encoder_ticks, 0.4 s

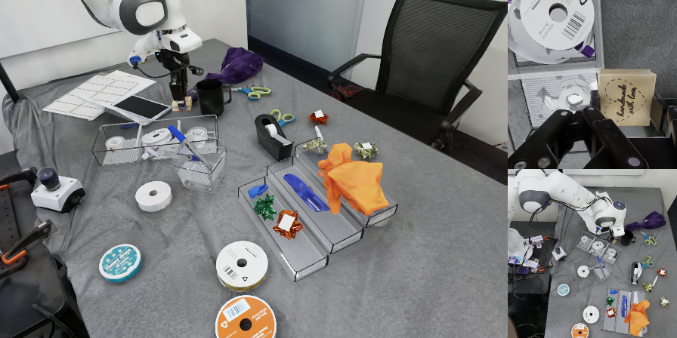R joints -1 35 5 -106 -6 142 46, 641 44 97, 1 -1 -100, 64 77 0, 50. Camera 245 -732 572, 48 58 -66, 75 -66 -3
2034,2450,2109,839,1978,3664,2570,50

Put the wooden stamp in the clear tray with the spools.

1976,2417,2117,804,1984,3661,2464,11
